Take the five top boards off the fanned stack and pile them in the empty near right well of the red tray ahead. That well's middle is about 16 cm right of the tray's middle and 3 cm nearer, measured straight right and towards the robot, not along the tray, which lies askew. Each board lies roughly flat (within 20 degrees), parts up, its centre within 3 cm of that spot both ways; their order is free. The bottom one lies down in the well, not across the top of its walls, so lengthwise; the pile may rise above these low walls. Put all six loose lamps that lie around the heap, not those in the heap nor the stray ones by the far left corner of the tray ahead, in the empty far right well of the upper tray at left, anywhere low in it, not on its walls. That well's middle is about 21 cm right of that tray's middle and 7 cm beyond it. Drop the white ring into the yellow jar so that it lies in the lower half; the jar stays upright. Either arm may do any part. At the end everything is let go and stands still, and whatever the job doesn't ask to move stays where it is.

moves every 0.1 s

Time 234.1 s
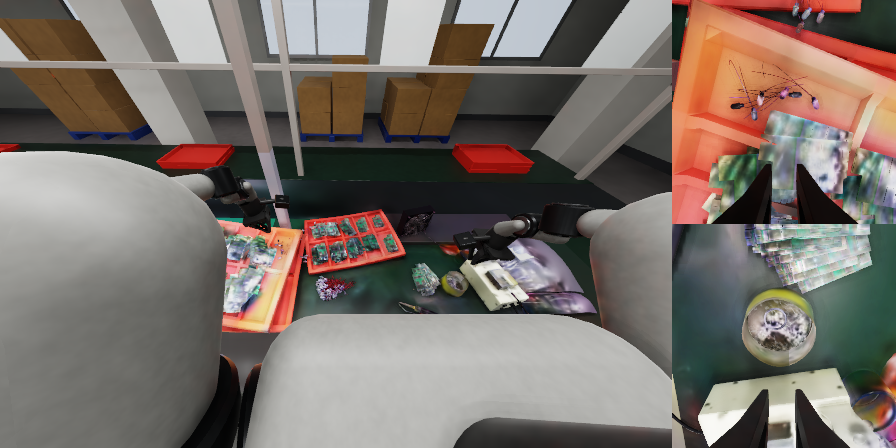C546 R609627333490600500498500600013e621525259 L445620358519598504523500403013e417535276

hold
hold
hold
hold
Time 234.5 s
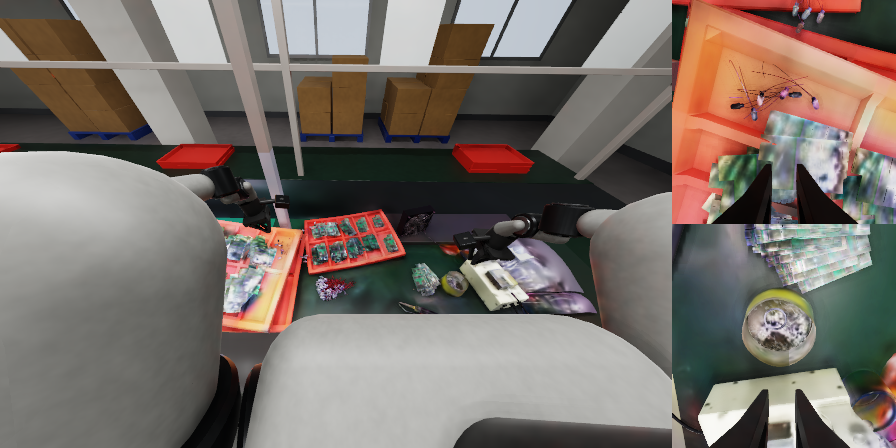C546 R609627333490600500498500600013e621525259 L445620358519598504523500403013e417535276

hold
hold
hold
hold
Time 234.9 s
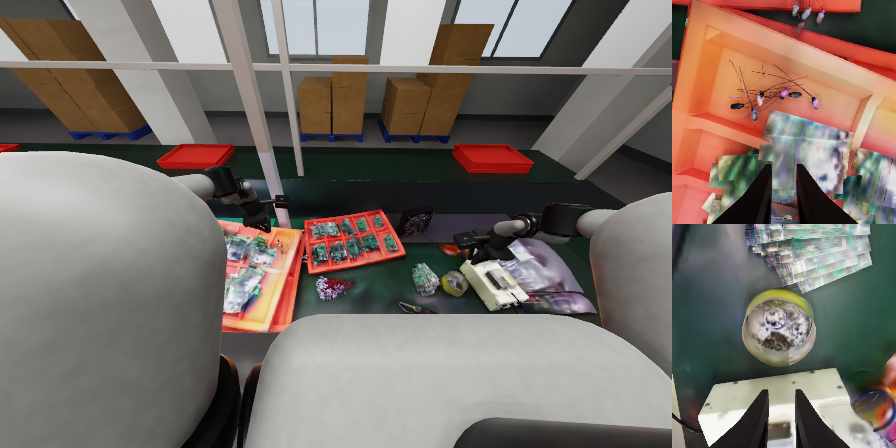C546 R609627333490600500498500600013e621525259 L445620358519598504523500403013e417535276

done
